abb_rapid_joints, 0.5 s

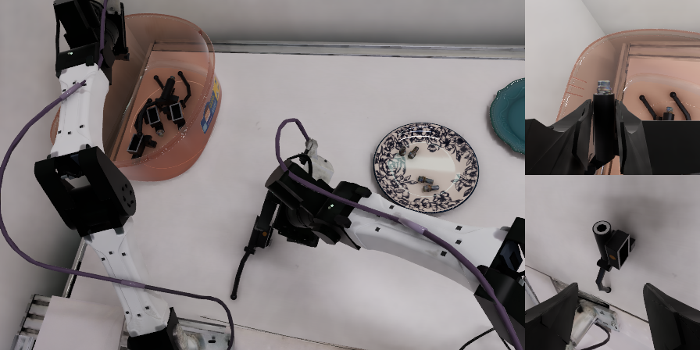R joints 56 111 80 -24 -1 71, 235 122 109, 29 48 -83, -15 -83 -54, 65. L joints 13 135 129 -18 1 20, 639 496 232, 87 25 -43, 11 -94 -33, 22. Camera 2 3 876, 40 18 -90, 7 -98 -16
T_ROB_R: MoveAbsJ [56.5,111.2,79.5,-23.6,-1.5,70.8], vmax, fine, tool0;
T_ROB_R: g_MoveTo 64.5;
T_ROB_L: MoveAbsJ [13.2,135.1,128.8,-18.5,0.7,20.2], vmax, fine, tool0;
T_ROB_L: g_MoveTo 21.9;

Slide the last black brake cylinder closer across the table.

T_ROB_R: MoveAbsJ [60.7,113.3,84.9,-28.5,10.9,72.3], vmax, fine, tool0;
T_ROB_R: g_MoveTo 65.0;
T_ROB_L: MoveAbsJ [14.0,141.7,128.7,-20.6,-2.7,18.4], vmax, fine, tool0;
T_ROB_L: g_MoveTo 0.0;
